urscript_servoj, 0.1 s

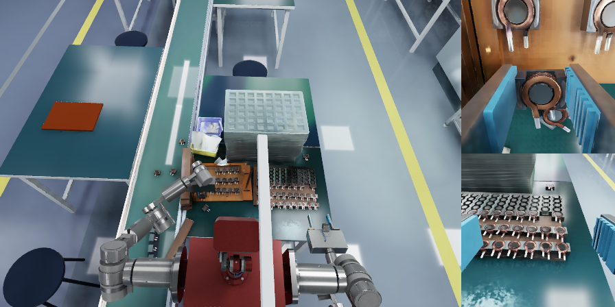R joints 47 -93 80 124 -34 -12 -154, 288 -382 176, 94 2 -34, 2 -100 1, 74. L joints -129 -98 144 -71 -27 101 -58, 431 167 59, -1 0 -100, 6 -100 0, 31. Camera -107 18 1342, 53 1 -85, 3 -100 1
servoj([0.8142, -1.6253, 1.3948, 2.1585, -0.5964, -0.2096, -2.6916]) # right
rq_move(0) # right
servoj([-2.2507, -1.7025, 2.5082, -1.2466, -0.4738, 1.7653, -1.0141]) # left
rq_move(149) # left

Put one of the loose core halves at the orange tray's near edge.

servoj([0.8161, -1.6194, 1.4004, 2.1573, -0.5914, -0.2073, -2.6885]) # right
servoj([-2.2486, -1.6982, 2.5127, -1.2566, -0.4723, 1.7629, -1.0176]) # left
rq_move(189) # left
